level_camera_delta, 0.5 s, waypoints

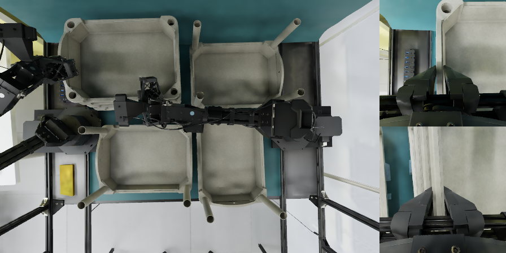R -151 657 121, -52 78 34, 0 -40 92, 9. L -380 597 219, -1 82 57, 100 -1 4, 13. Camera 857, 3 100 3, 100 -3 0

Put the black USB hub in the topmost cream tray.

R501499500499499500518 L501503499499500500519
